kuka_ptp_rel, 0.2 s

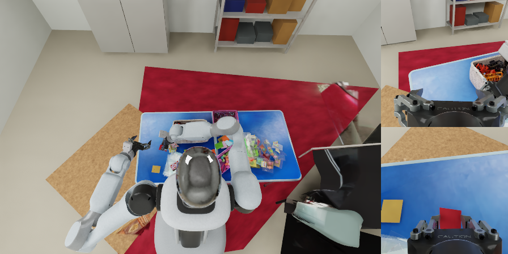R joints 21 92 -91 71 79 -31 -10, 422 221 71, 3 42 -91, 100 -9 0, 41. L joints 102 -39 -54 -126 -51 32 2, 417 316 242, 77 -24 -59, -30 -95 -1, 101. Camera -117 35 1432, 46 -2 -89, 0 -100 2

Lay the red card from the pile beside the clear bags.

R: PTP_REL {A1 -2.12, A2 -0.05, A3 2.19, A4 -1.25, A5 -2.87, A6 -1.34, A7 -0.60}
R: GRIP(29.1)
